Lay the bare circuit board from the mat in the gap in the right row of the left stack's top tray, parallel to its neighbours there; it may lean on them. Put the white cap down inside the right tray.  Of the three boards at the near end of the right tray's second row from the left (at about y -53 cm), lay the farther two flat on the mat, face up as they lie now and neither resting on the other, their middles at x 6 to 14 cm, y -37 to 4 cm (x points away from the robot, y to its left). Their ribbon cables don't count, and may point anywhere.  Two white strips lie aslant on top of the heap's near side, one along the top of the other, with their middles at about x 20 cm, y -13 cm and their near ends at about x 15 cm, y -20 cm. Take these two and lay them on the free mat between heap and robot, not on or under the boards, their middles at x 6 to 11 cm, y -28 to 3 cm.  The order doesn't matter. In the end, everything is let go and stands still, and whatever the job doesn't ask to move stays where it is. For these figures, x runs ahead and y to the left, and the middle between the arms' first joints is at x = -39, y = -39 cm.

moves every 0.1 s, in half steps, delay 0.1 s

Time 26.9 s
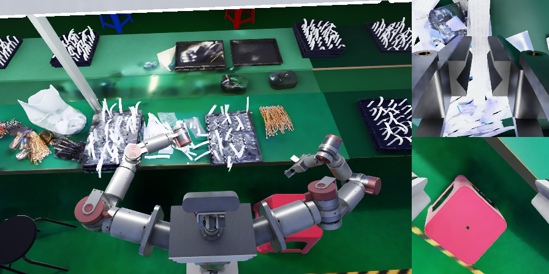C559 R612797378496595531574482565082e662754341 L444824432483595526449514415013e411729368

L459502474496476498500e469486509
L440504459494466499500e455482512
L427506446492460501500e445478511
L418506437492456503500e441478509
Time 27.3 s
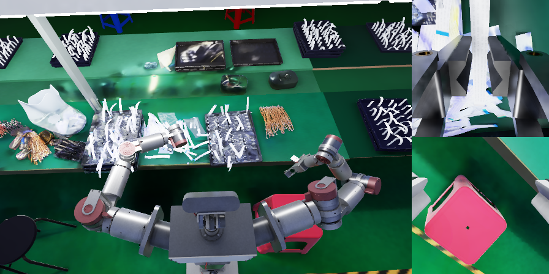C559 R612797378496595531574482565082e662754341 L436825425480596519468512406013e404726370

L415504431492458505500e438476508
L420504433492462505500e442478505
L437502445494470505500e454484502
L461500465496482502500e472490501
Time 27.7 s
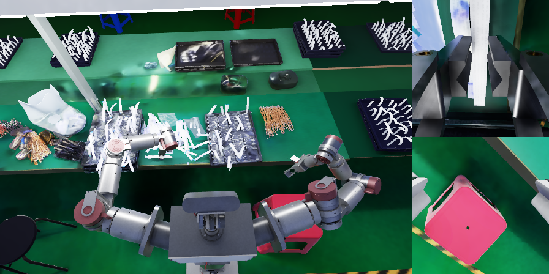C559 R612797378496595531574482565082e662754341 L420826411474596507498506400013e394722371

L485500487498494500500e488496499
L496498500
L498500500
hold
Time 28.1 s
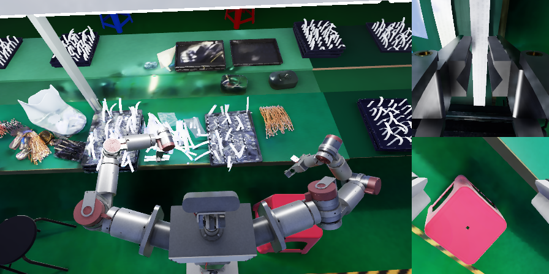C559 R612797378496595531574482565082e662754341 L417826408473596504503505400013e390722371

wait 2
L502508500
L502518500
L500522500
L500522498500500502500
L500522498
L502522500
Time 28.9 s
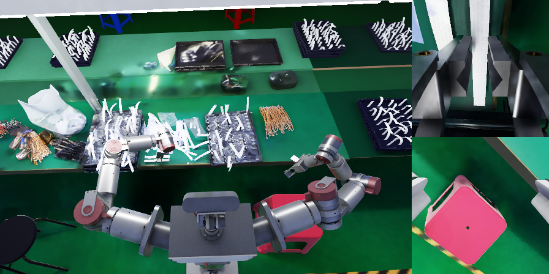C559 R612797378496595531574482565082e662754341 L417830408473596504503505400013e391723371

L500518500
L500514498
L500508498500500500514
L500504498500500500508
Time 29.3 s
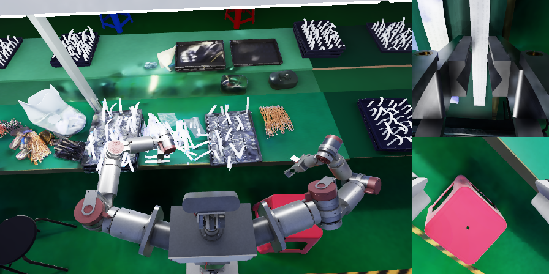C559 R612797378496595531574482565082e662754341 L417833408472596504504505400015e392725371

hold
hold
hold
hold
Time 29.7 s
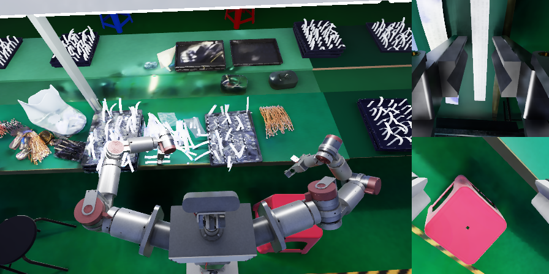C559 R612797378496595531574482565082e662754341 L417834407472596504503505400022e392725371

L500490500
L500480502
L500476500500500500513
L500476500500500500513
L500476502500500500509
L500476502
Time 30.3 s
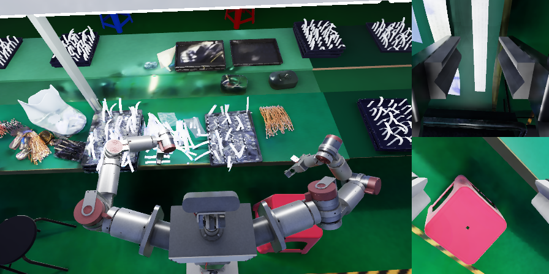C559 R612797378496595531574482565082e662754341 L416830407472596504503505400033e392723371

L502476502
L500476502
L500486502
L500494500
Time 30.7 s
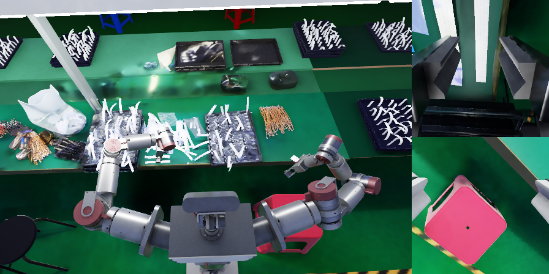C559 R612797378496595531574482565082e662754341 L416825408471596504504505400034e391721371

hold
hold
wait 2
L520504500502492496500e510500501
L568512496505474488500e536502501
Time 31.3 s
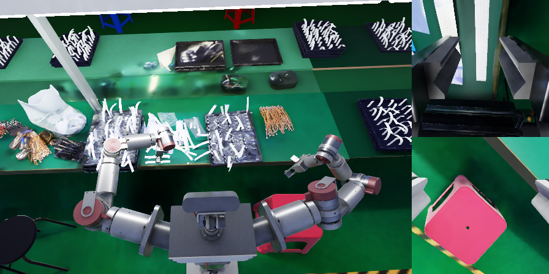C559 R612797378496595531574482565082e662754341 L417825407472596504505505400034e392720371

L628518492506454477500e568506498
L670518489505442469500e590508492
L681514486503440468500e591506486
L659506486501448472500e579506485
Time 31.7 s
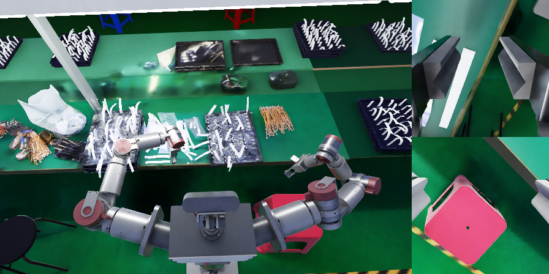C559 R612797378496595531574482565082e662754341 L444828406489599501543505410034e404721370

L607500488500468482500e553504487
L546500494499490494500e524502494
L510500497
hold
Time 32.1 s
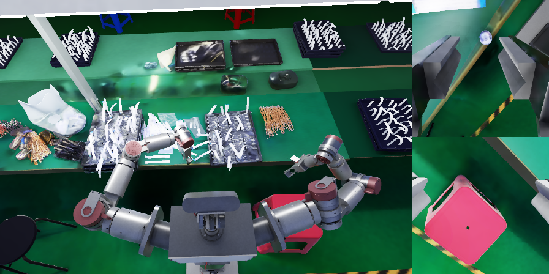C559 R612797378496595531574482565082e662754341 L463828405500600500560500420034e414722368

hold
hold
L502504500500486500489
L502508498500472498489
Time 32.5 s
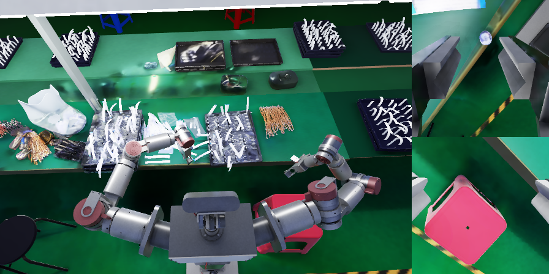C559 R612797378496595531574482565082e662754341 L463828405500600500562500422032e414722368

L504508496500468498492
L502508498500470500500
L500504500500482500500
L500504500500484500500
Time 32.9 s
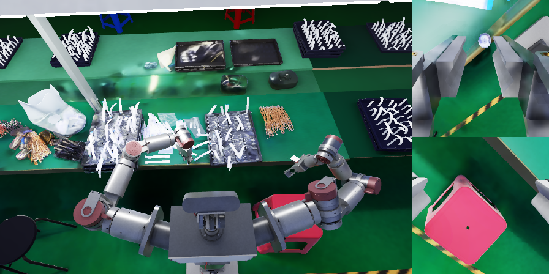C559 R612797378496595531574482565082e662754341 L463829405501600500577500437023e414722368

L502506498500478500500
L502506498500480500500
L502504498500482500500
L502504498500482500500
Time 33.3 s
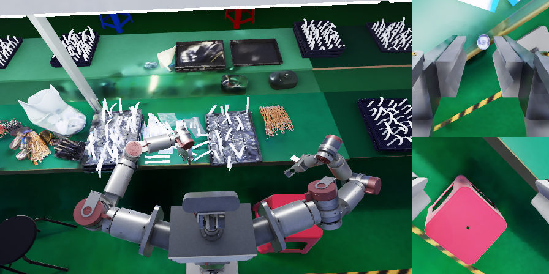C559 R612797378496595531574482565082e662754341 L463830405501600501586500449023e414722368

L500506500500482500500
L500504500500486500500
L502504498500486500500
L502504498500482500500
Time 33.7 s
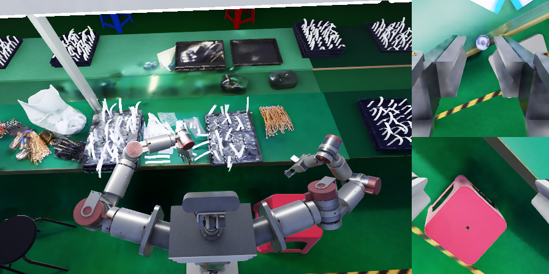C559 R612797378496595531574482565082e662754341 L463831405501600501592500460023e415723368

L500504498500482500500
L500504498500486500500
L502504500500486500500
L502504500500482500500
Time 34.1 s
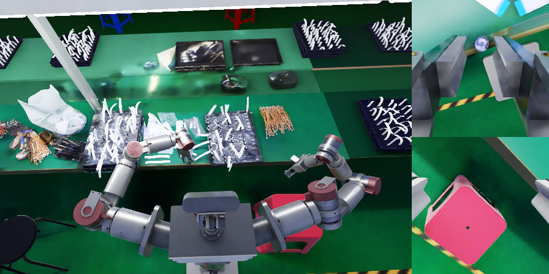C559 R612797378496595531574482565082e662754341 L464832404501600501596500472023e415723368

L502506498500482500500
L500504498500490500500
hold
hold
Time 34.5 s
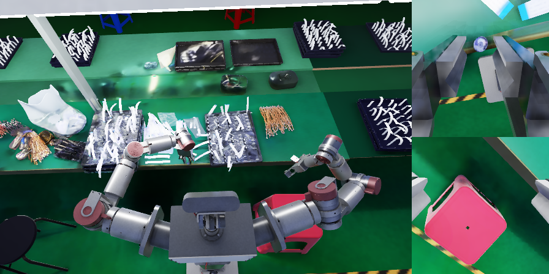C559 R612797378496595531574482565082e662754341 L464832404501600501598499482023e415723368

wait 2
L502508502
L502516504
L502514500
L500510498
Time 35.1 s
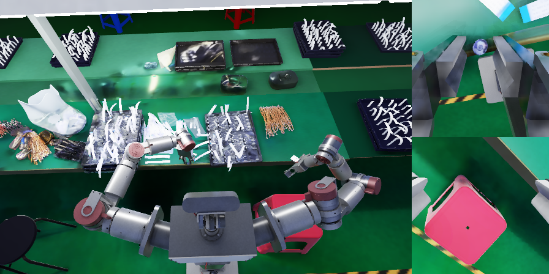C559 R612797378496595531574482565082e662754341 L464834405501600501598500482023e416724367

L500508500
L500504500500500500476
L500502498500500500476
L500500500500500500489
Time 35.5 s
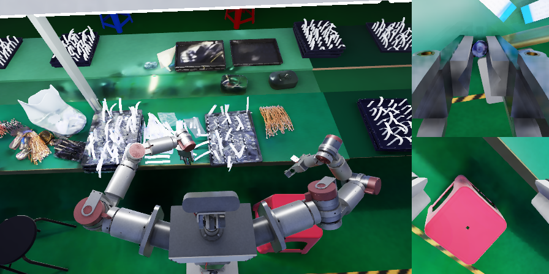C559 R612797378496595531574482565082e662754341 L464835405501600501598499482009e417725367

L500500500500500500494
L500500500500500500494
L500500500500500500494
L500490500
L500480500
L500476500
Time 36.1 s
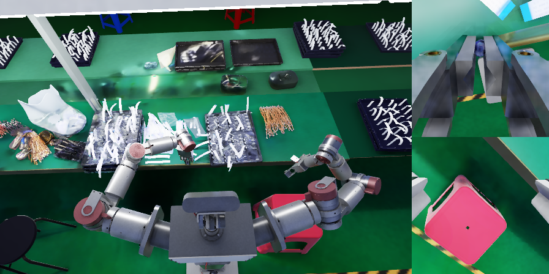C559 R612797378496595531574482565082e662754341 L464835404500600501598500482007e417725367

L500474502
L500474502
L500474502
L500486502
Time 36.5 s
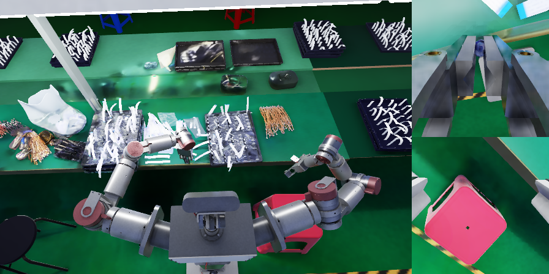C559 R612797378496595531574482565082e662754341 L464830404500600501598500482007e416722368

L500494502
hold
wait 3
L494500503500502500494e496502500
L479500508500510500494e478500506
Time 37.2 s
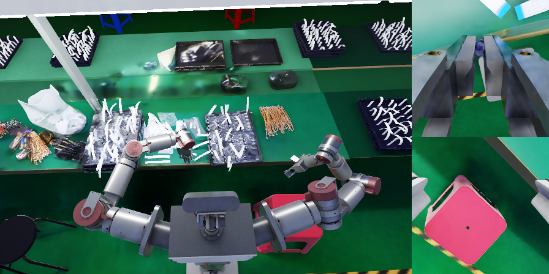C559 R612797378496595531574482565082e662754341 L464829404500600501598500482007e414720368

L457498516500522498494e457498512
L440496524502532498494e435494514
L428494527504536498494e421494513
L420492525504540496494e411494510
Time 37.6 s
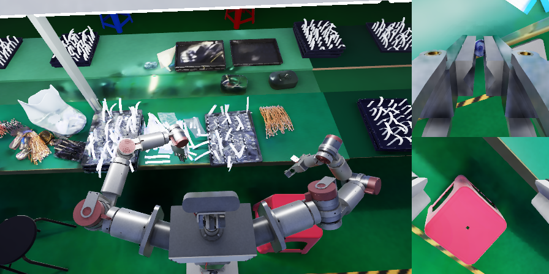C559 R612797378496595531574482565082e662754341 L454828407501600501593499463007e405720370

L418490526506542495494e404494505
L422488521506540495494e409494498
L429486516508538495494e413494494
L441486513508530495494e425496491
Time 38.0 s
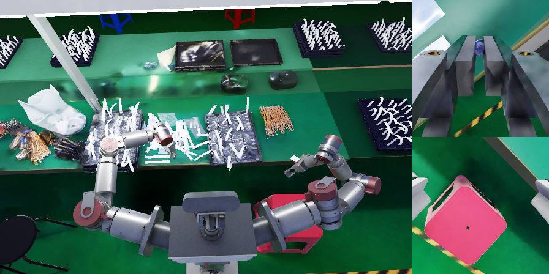C559 R612797378496595531574482565082e662754341 L439826411505600504575498434007e387718371

L455488510506522497494e445498491
L472494507504514500494e467500493
L488498503e486500497
hold
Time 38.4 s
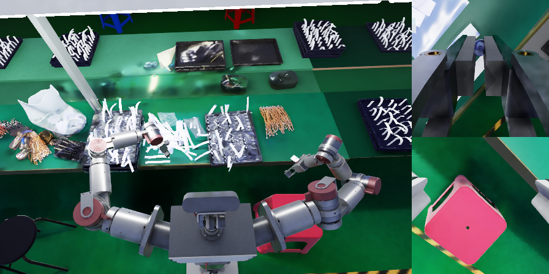C559 R612797378496595531574482565082e662754341 L431824413508599507565500424007e377718369

hold
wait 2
R496500502e498500500
R487498507498496504500e494504505
R472494519499494510500e491508507
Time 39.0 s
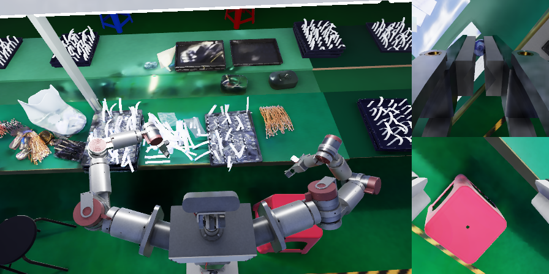C559 R612797378496595531573482566082e661754342 L431824413508599507564500423007e376718369

R456492526497492514500e485512511
R445490533496488518500e477514516
R436486542496486522500e474516518
R428484549496486524500e468516523
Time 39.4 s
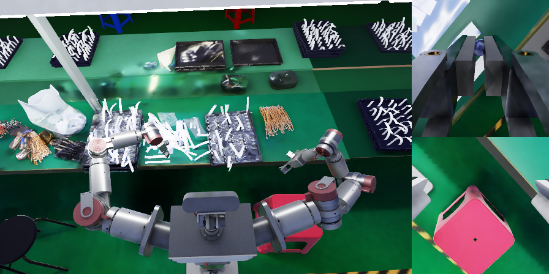C559 R603796384483595527569492572082e658756344 L431824413508599507564500423007e376718369

R423484557496484526500e462518526
R419484562499482528500e458518528
R420484566499482528500e454518528
R418488568499482528500e449516531
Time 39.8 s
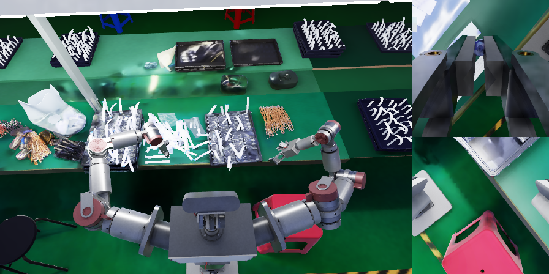C559 R587792396461590522559506580082e650760349 L431824413508599507564500423007e376718369

R418494570500482526500e446514529
R418502570500482526500e444514529
R418510568500484524500e440512528
R421518561502484522500e440510526
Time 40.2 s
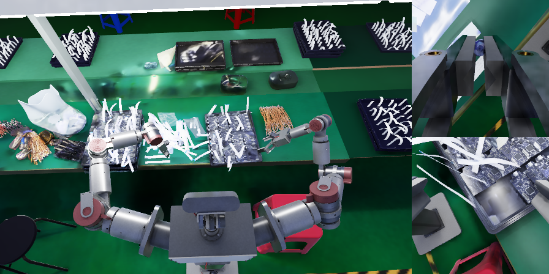C559 R570792411442580516545515588082e639763355 L431824413508599507564500423007e376718369

R421528555502484518500e438508524
R422540545501484516500e438504524
R423548537501484512500e440504520
R428554527501486510500e441500517
